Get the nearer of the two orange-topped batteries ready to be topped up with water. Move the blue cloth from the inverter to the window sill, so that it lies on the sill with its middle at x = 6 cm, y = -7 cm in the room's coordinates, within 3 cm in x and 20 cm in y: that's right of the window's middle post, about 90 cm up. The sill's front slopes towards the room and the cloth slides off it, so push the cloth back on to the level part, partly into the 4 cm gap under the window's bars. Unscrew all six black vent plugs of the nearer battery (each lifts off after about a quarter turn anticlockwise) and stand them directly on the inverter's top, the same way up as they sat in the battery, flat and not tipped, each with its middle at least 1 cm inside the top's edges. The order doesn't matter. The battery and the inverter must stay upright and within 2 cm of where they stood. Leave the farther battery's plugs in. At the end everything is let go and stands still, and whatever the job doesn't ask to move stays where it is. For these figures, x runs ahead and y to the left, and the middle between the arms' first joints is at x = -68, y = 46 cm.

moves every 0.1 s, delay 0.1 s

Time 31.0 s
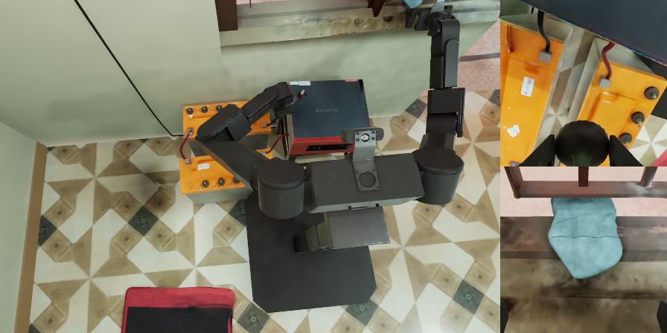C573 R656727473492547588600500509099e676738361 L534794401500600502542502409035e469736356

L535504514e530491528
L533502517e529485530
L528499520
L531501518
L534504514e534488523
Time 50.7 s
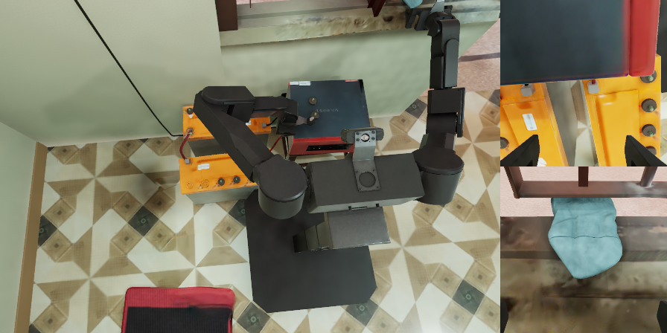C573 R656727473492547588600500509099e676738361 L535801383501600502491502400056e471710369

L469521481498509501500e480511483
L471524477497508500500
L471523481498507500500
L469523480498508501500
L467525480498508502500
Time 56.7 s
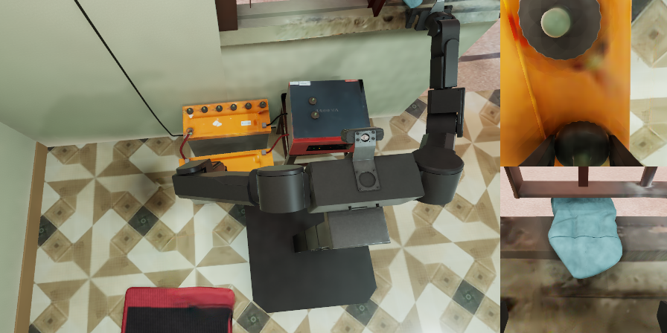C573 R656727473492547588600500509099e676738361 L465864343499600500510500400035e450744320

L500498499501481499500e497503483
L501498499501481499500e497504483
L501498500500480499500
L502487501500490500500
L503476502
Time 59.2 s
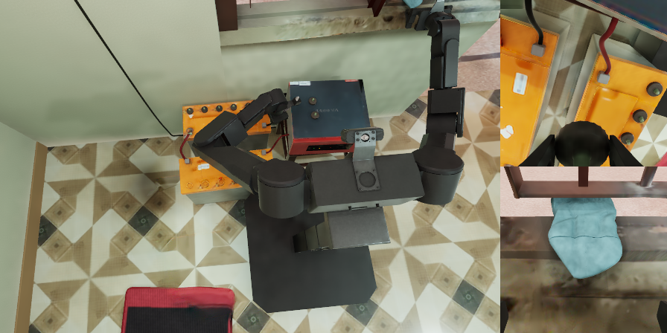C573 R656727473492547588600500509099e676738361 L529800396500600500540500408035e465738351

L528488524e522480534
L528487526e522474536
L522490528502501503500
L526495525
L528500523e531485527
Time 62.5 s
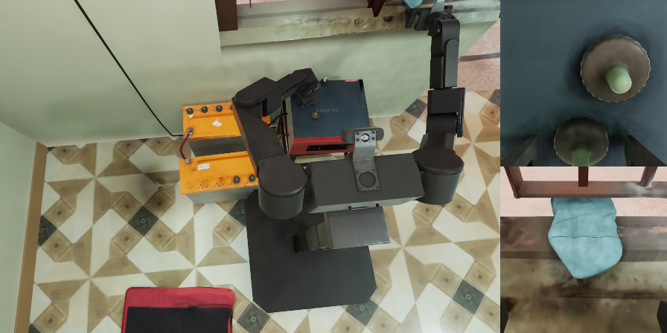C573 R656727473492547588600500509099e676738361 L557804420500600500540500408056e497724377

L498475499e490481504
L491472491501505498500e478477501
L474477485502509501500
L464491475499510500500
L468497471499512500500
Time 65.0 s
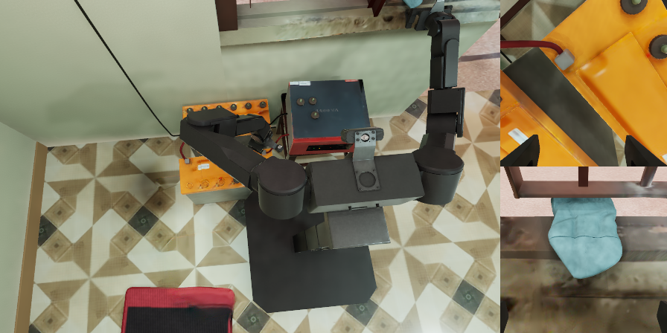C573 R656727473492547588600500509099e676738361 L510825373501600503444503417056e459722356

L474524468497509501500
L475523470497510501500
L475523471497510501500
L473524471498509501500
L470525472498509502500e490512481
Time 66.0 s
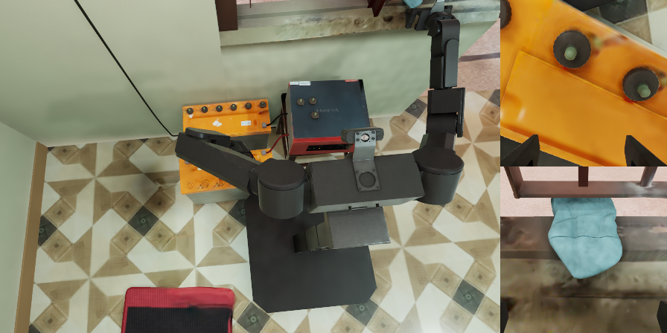C573 R656727473492547588600500509099e676738361 L493848353503600503414504449056e457732347

L476515478497504503500e491511478
L483515485499498501500
L487516493
L486517494500500502500
L490515491498501502500
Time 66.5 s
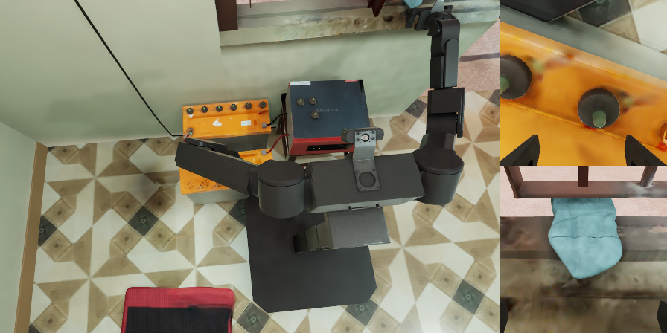C573 R656727473492547588600500509099e676738361 L485857347501600501411501454056e456737341

L498513494e502513491
L499512496e501512490
L499511494500497500500
L498509497
L500508498
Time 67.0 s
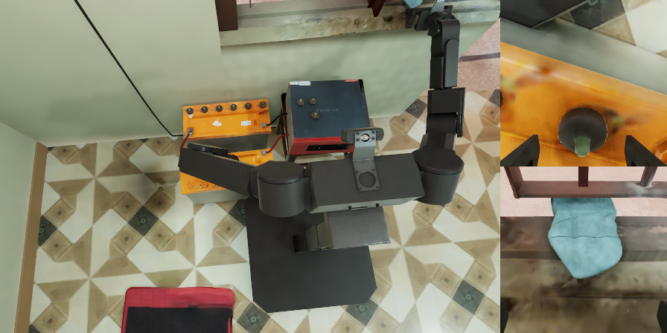C573 R656727473492547588600500509099e676738361 L484862345500600500410500456056e457742339

L500509498
L500507496
L499504496
L500502497
L500501498
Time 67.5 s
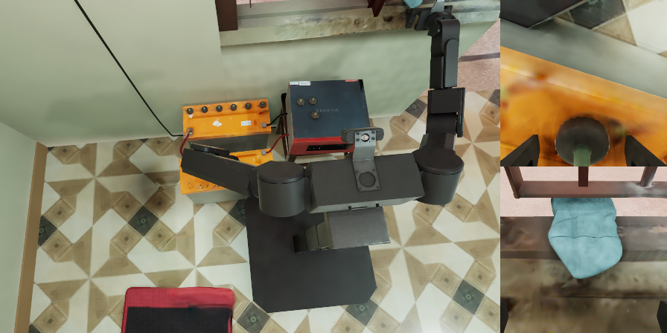C573 R656727473492547588600500509099e676738361 L484864346500600501410500455056e459743339

L500501498
L500501497
L500501498
hold
hold
hold
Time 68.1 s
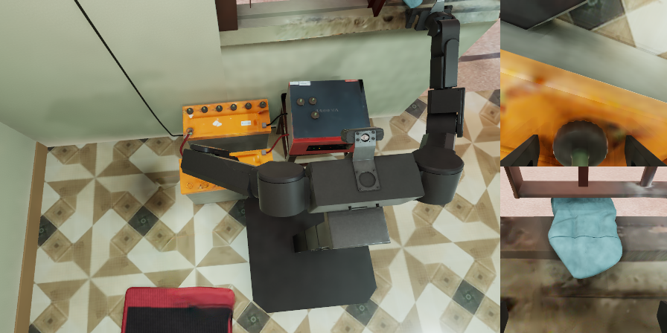C573 R656727473492547588600500509099e676738361 L484864345500600500411500455056e459744339

hold
L500500501500500500475
L500500502500500500475
L501500502500500500486
hold
L500500501500489500500
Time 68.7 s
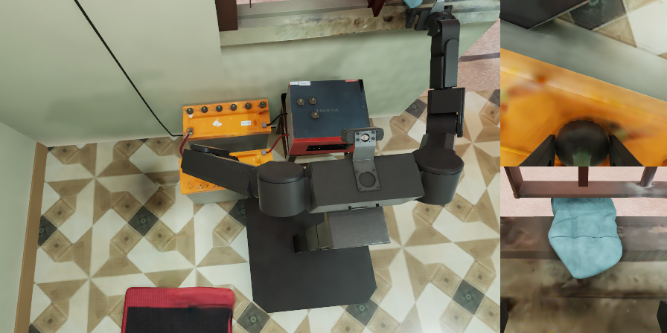C573 R656727473492547588600500509099e676738361 L484864345500600500411500455035e458744338

L500500501500478500500
L499500501500469500507
L499499500501462499500
L499499501501461500500
L498499500501461500500
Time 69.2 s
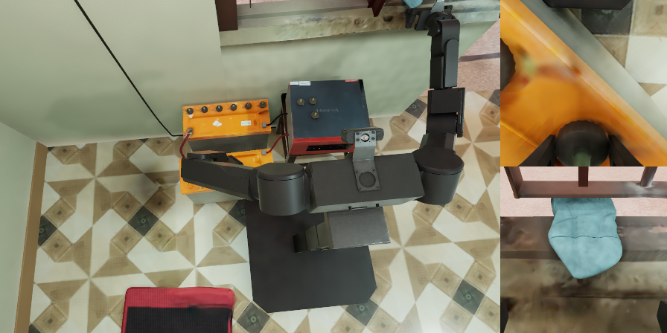C573 R656727473492547588600500509099e676738361 L484864345499600500451499413035e456746331

L498499501501461499500
L498499500501461499500
L498499500500470500500
L498498500500479500500e496505480
L498498500500481500500e497505481
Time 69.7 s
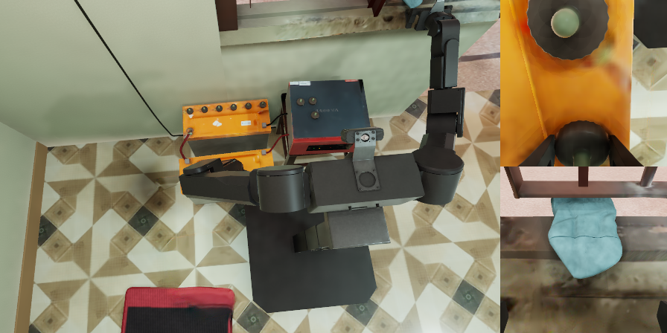C573 R656727473492547588600500509099e676738361 L484864345499600500509500400035e454750321

L499498500501480499500
L500498500501481500500
L499497500500481500500
L501486500500490500500
L502475501
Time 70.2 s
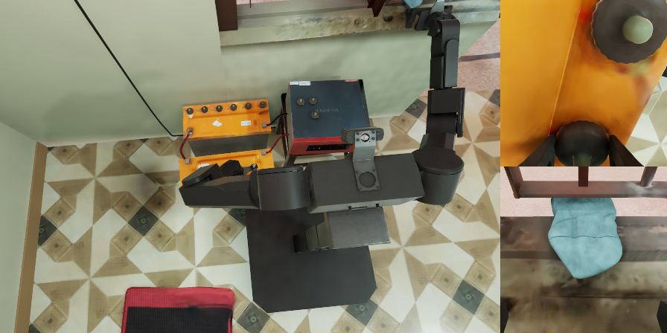C573 R656727473492547588600500509099e676738361 L484863346498600500541501409035e453751314

L517461508
L524454514
L536451520502501497500
L541451523503501497500
L539450528504502498500
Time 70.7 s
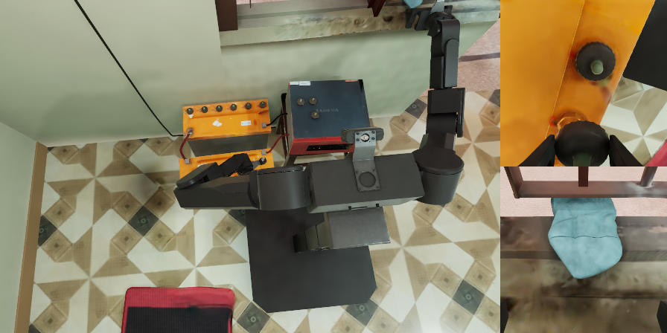C573 R656727473492547588600500509099e676738361 L497844349499600497542498409035e450748313

L541450528503502498500
L542451527503501498500
L549451527504502496500e511509514
L549451525504502496500e514509519
L547451525503501497500
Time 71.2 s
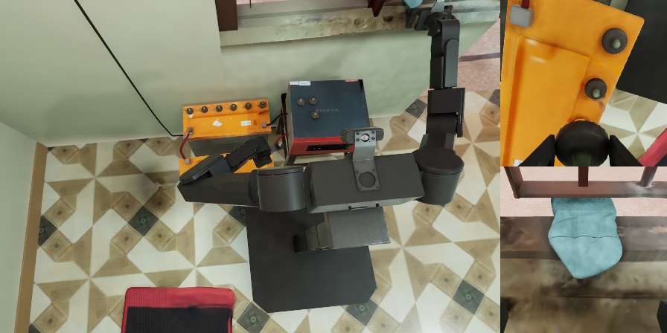C573 R656727473492547588600500509099e676738361 L515823358498600498543499410035e453749320

L544451526503503498500
L546452524503503497500
L543457522503502497500e516489547
L540462522504502497500e513471561
L531470520504504501500
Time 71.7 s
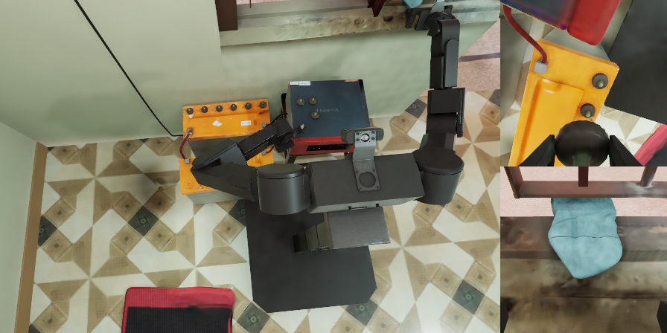C573 R656727473492547588600500509099e676738361 L535803369500600499543499410035e463749336

L531478515502504500500
L534487510e525484540
L531489514e526482539
L529491520502501502500
L531496518
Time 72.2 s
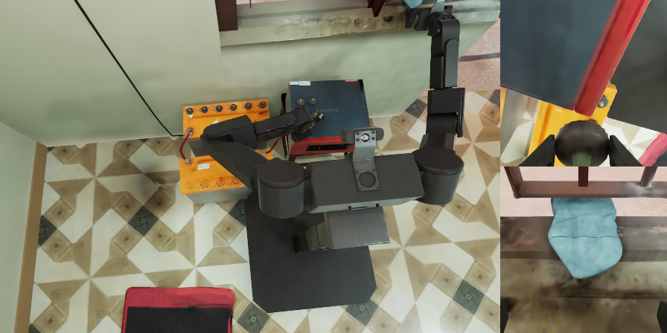C573 R656727473492547588600500509099e676738361 L551795376501600501541500409035e474740357

L532501515e532489528
L529500517e531483530
L525499521502501502500
L523502516
L518504511e522486518
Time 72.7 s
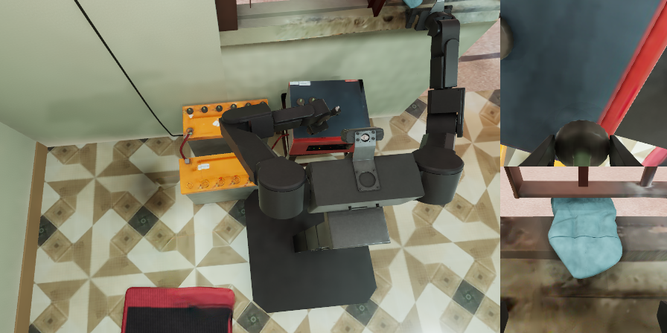C573 R656727473492547588600500509099e676738361 L567796383501600500541500409035e488737368

L510507509e516481517
L503507512503501503500
L502509507
L502509503e510487510
L503507502e510483512
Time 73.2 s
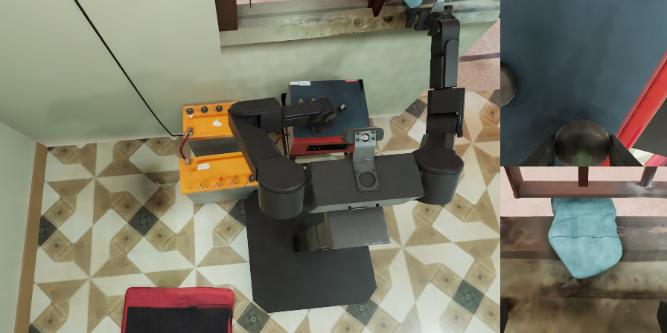C573 R656727473492547588600500509099e676738361 L572801384503600498542497409035e495734372

L498502506502502503500
L499502507
L499505504e506488507
L498507502e507487508
L497502505502501502500
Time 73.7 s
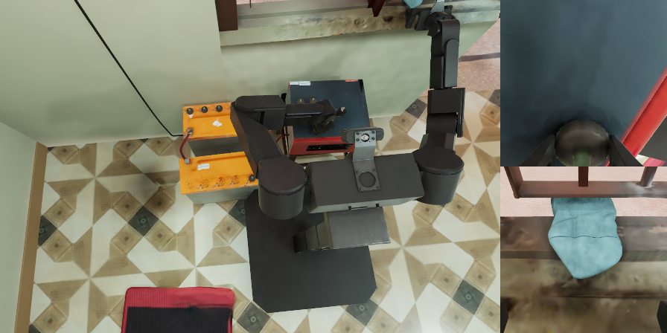C573 R656727473492547588600500509099e676738361 L572804384501600499540499408035e498730375

L498498505
L498498503
L498498503
L498498503
L498498503
L498498502
L499498501
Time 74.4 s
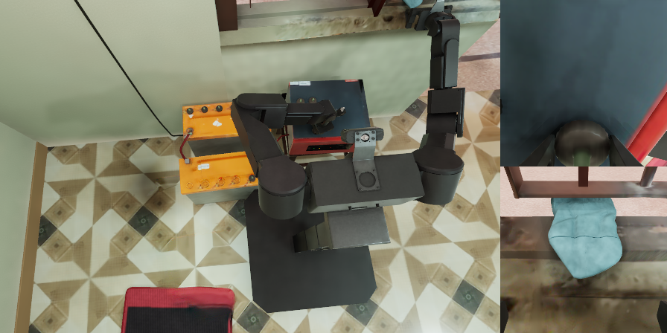C573 R656727473492547588600500509099e676738361 L572804386500600500541500409035e499729376

hold
hold
hold
L499500500500500500523
L500499500500500500523
L500498500500500500514
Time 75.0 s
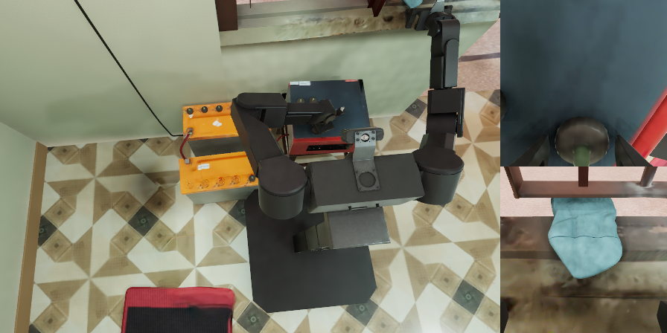C573 R656727473492547588600500509099e676738361 L572804386500600500541500409055e499727377

L500497500e504488506
L499487499e501481508
L496476501502502501500
L490476492501507499500
L480482485500512499500
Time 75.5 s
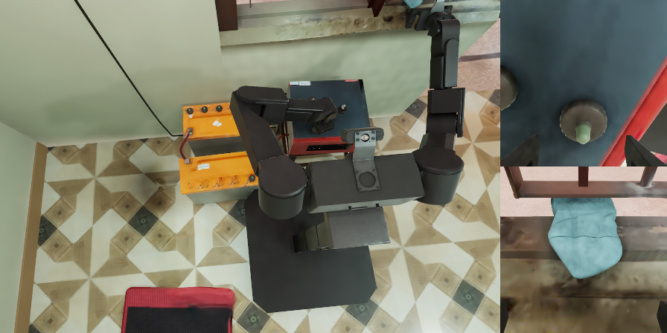C573 R656727473492547588600500509099e676738361 L572796384501600501537500407056e497720378

L466491485500513500500e470477497
L463497485500514501500e472477496
L464498484500515502500
L466499482500514500500
L465501482500514500500
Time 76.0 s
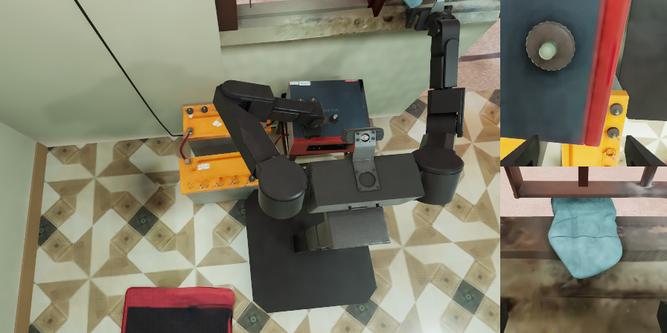C573 R656727473492547588600500509099e676738361 L556794376501600500510500401056e485712377

L465501483500514501500
L467505484501515501500
L468508484501515500500
L467513484499513501500e472508481
L468516486500513501500e472513479
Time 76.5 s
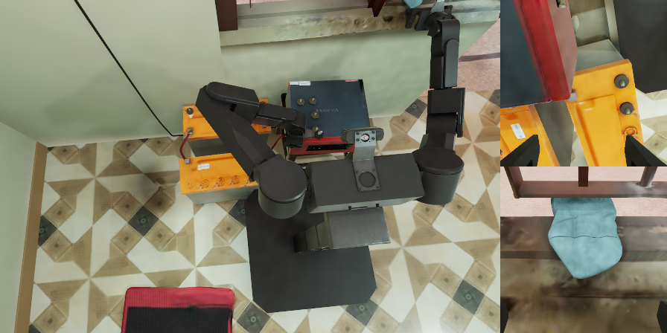C573 R656727473492547588600500509099e676738361 L540796368500600501480501402056e475708372

L474523484499512499500
L475527483498513501500
L476530487499513502500
L476533488499512502500e487525483
L476535487498512502500e486529480
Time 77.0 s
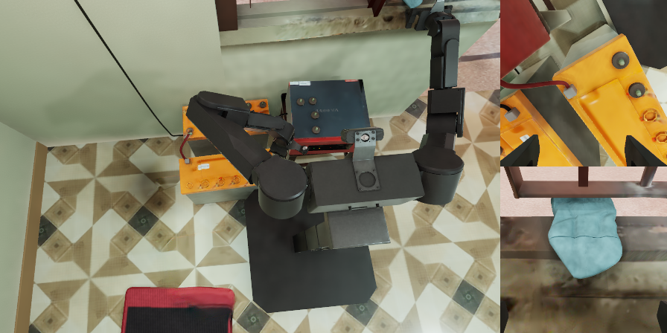C573 R656727473492547588600500509099e676738361 L530807363500600502452502413056e468713366

L479536487498510500500
L479532492500512501500
L477532490499513502500
L477535486498513502500e493524484
L477536484498513503500e492527481
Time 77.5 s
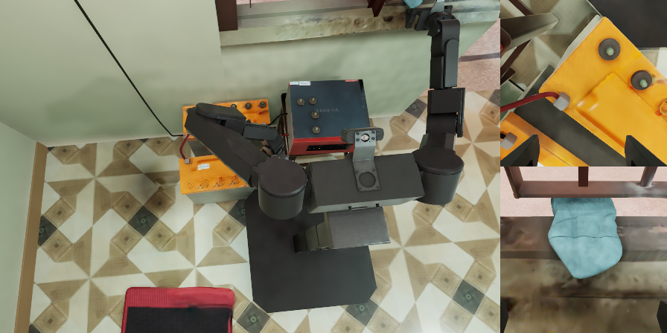C573 R656727473492547588600500509099e676738361 L522823359501600502429502430056e466721362

L479534485498510501500
L477532489499512501500
L475532488499513502500
L476534485499513503500e498522485
L478535483499514503500e497525482
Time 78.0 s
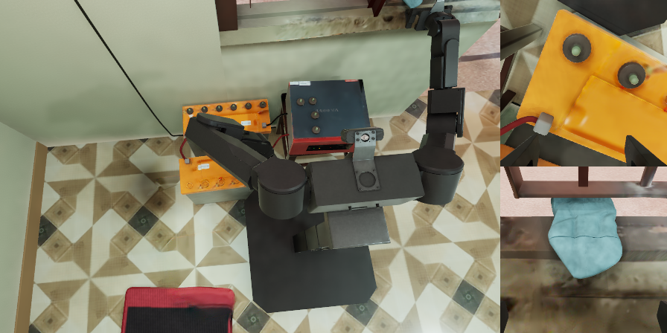C573 R656727473492547588600500509099e676738361 L513837355501600502412502452056e466729358

L482534481498511501500
L476533487499513502500
L476533489499513503500e502518489
L484523490499508503500e498518484
L495521488498501500500
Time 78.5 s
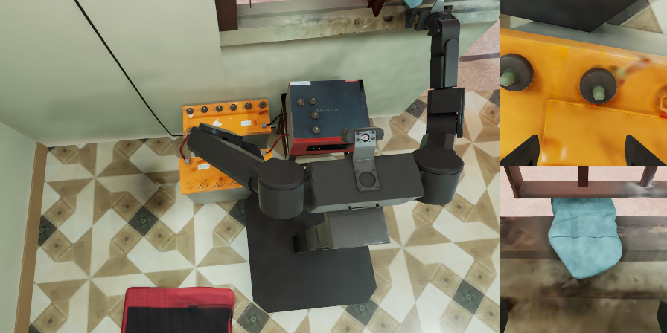C573 R656727473492547588600500509099e676738361 L505852349500600501404500472056e466737353

L495520495500502500500
L490521498501502502500
L496519494e501517486
L500516492e500518483
L501514493
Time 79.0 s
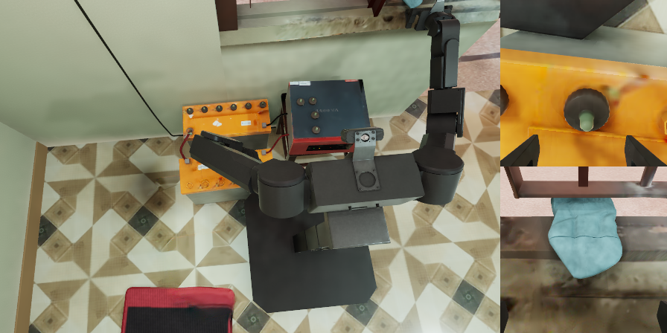C573 R656727473492547588600500509099e676738361 L505859348501600501403502474056e467743349

L496511498
L497511501
L502511498
L503512496e503513490
L502510496e501511489
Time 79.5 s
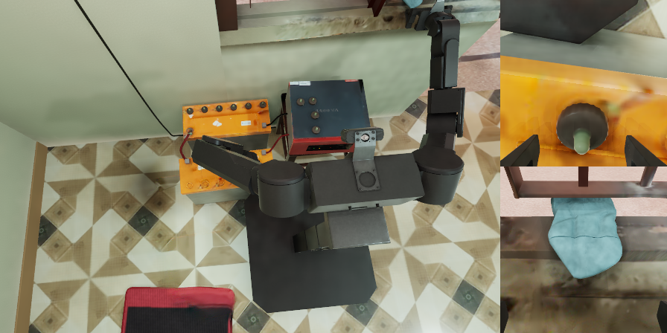C573 R656727473492547588600500509099e676738361 L503862349500600501403501475056e468746347

L501507495
L500504496
L501503497
L501503496
L501502497
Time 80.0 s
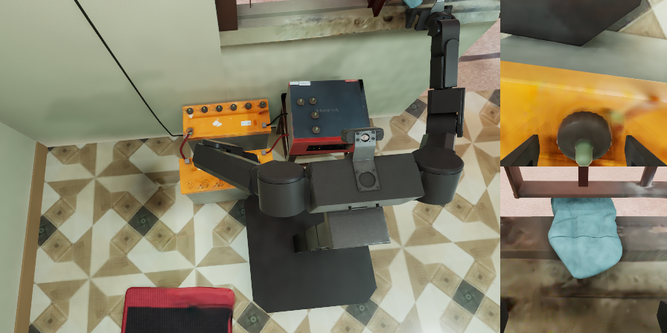C573 R656727473492547588600500509099e676738361 L503864348501600501404501473056e468748345

L501502498
hold
hold
hold
hold
L500500499500501500475
